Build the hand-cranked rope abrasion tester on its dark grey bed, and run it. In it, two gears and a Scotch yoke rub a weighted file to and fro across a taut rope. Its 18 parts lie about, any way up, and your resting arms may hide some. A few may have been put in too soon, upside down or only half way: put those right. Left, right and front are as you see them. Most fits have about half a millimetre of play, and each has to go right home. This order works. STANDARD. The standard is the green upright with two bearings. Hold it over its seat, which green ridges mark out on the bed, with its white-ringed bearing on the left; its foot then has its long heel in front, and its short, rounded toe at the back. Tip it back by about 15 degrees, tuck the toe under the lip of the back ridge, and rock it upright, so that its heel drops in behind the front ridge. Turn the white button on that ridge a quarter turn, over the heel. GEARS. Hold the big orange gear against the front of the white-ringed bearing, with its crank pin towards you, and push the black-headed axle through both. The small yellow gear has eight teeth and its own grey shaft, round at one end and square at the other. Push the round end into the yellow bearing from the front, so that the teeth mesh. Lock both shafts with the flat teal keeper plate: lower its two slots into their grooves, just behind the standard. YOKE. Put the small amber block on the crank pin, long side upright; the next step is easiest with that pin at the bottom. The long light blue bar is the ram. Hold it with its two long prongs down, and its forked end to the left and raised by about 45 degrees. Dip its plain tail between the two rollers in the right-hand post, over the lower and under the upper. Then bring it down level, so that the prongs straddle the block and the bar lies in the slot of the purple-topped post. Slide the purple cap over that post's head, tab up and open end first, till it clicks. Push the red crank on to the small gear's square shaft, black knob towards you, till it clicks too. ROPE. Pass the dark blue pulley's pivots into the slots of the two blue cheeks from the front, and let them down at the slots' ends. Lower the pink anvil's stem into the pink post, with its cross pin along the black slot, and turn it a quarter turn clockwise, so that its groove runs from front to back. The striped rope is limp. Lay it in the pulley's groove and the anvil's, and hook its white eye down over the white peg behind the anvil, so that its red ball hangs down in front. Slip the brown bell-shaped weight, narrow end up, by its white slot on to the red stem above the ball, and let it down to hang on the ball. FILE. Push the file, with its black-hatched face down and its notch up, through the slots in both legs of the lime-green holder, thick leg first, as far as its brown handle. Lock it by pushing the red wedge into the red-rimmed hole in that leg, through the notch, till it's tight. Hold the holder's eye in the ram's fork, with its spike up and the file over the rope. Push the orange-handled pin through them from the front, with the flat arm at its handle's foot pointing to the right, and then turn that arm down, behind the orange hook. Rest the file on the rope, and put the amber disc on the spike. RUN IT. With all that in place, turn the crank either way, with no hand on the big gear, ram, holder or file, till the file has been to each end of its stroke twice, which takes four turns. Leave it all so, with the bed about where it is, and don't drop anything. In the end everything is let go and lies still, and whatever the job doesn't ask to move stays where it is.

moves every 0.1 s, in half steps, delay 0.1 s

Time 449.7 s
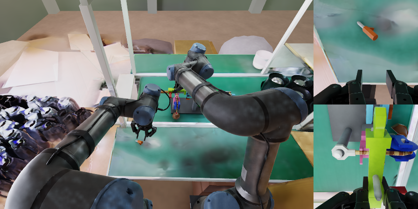C550 R526683434469595499500499400019 L475695353477595477596519480037

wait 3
L498502502502498502500
L499508504504494507500
L502518508507486515500
L504528509511480524500
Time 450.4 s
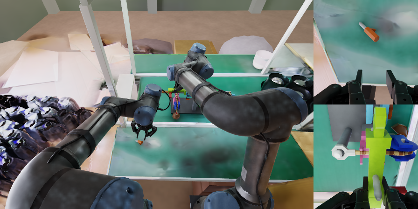C550 R526683434469595499500499400019 L475697354474594478596523484037

L507534515516476529500
L507538515521474534500
L512538516525472534500
L513538516529472533500
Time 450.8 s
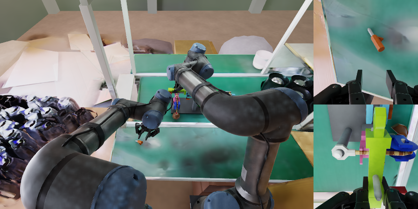C550 R526683434469595499500499400019 L477703357457589486589544506037

L516536517533474530500
L515532515532478528500
L515526513529482522500
L512520510524486515500
